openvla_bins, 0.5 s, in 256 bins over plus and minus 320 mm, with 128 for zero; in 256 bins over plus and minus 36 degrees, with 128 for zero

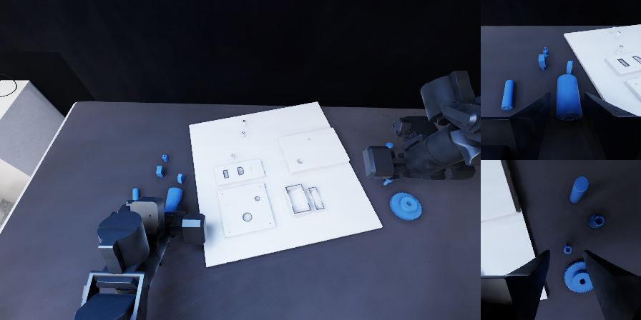R 340 30 533, 4 34 94, 100 0 -5, 43. L -157 102 537, 5 -45 89, 100 1 -5, 43. Camera 538, -4 -53 -85

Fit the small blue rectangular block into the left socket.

128 128 128 128 128 128 129 128 118 120 72 133 143 130
